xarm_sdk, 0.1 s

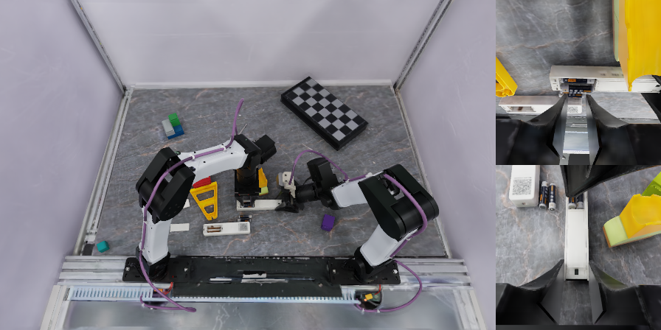R 213 -59 24, -2 90 -44, 100 2 0, 29. L 214 40 48, -2 2 -100, 2 -100 -2, 22. Camera -161 7 953, 49 3 -87, 1 -100 -3
right.set_servo_cartesian([213.0, -59.3, 23.5, -179.8, -63.6, 91.0])
right.set_gripper_position(294)
left.set_servo_cartesian([213.8, 39.6, 48.2, -178.8, 1.3, 1.4])
left.set_gripper_position(228)

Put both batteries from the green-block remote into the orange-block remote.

right.set_servo_cartesian([211.1, -58.9, 22.6, -177.7, -63.2, 89.1])
right.set_gripper_position(179)
left.set_servo_cartesian([215.1, 39.9, 39.4, -178.1, 2.3, 1.5])
left.set_gripper_position(223)
